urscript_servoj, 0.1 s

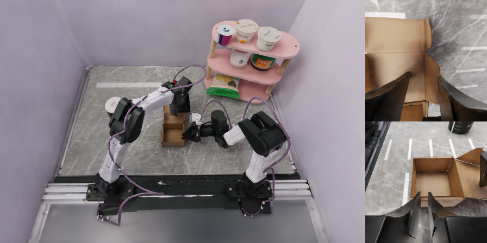R joints 28 104 29 52 -57 -20, 247 -19 76, 3 98 -20, 100 -3 2, 16. L joints -40 128 104 -44 -7 -40, 388 -11 61, 36 -15 -92, 1 -99 16, 51. Camera -187 17 949, 51 -3 -86, -2 -100 3
servoj([0.4903, 1.8072, 0.5000, 0.9136, -1.0016, -0.3530]) # right
rq_move(207) # right
servoj([-0.6915, 2.2415, 1.8170, -0.7651, -0.1186, -0.6967]) # left
rq_move(105) # left

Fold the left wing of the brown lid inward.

servoj([0.4911, 1.8033, 0.5054, 0.8781, -0.9958, -0.3512]) # right
rq_move(209) # right
servoj([-0.6752, 2.1880, 1.7805, -0.7368, -0.1041, -0.6742]) # left
rq_move(102) # left
